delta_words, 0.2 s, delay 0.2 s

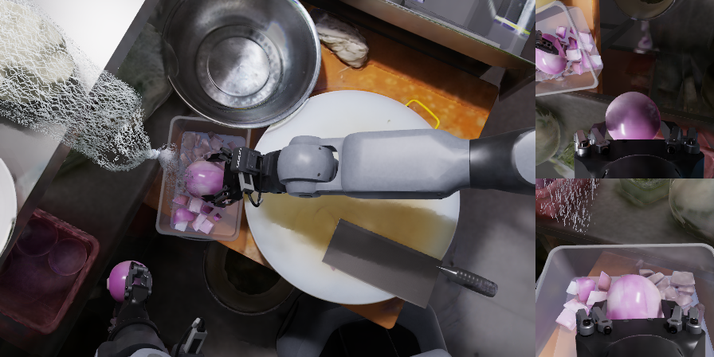R -130 993 161, -66 75 7, 10 0 99, 73. L -248 865 -45, -33 85 40, -36 28 -89, 73. Camera 1012, 0 99 16, 100 0 0

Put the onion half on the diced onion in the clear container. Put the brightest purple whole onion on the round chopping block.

R left 1 down 1 near 1 tipaway 0 open 17 L right 11 down 1 away 4 cw 1 close 40
